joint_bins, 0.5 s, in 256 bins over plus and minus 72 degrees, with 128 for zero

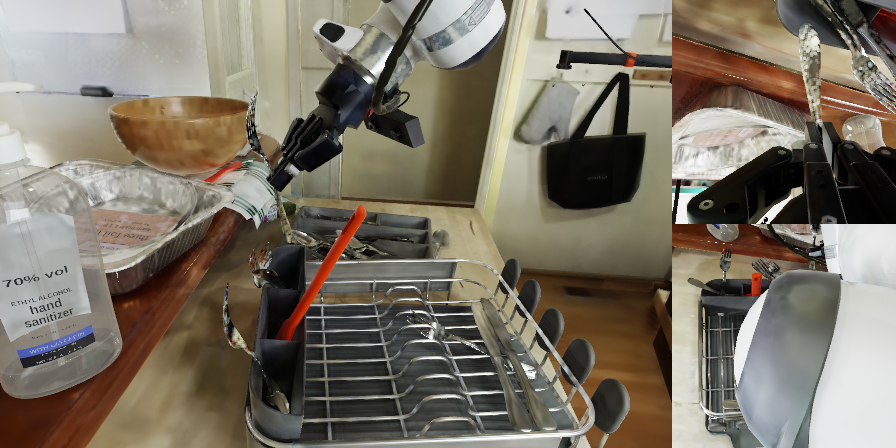R joints -9 15 17 -117 62 152 -92, 681 141 271, 45 53 -72, -73 68 5, 9. Camera 405 600 472, 35 -82 -45, -92 -40 3

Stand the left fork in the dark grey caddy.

127 137 130 128 140 133 113 0
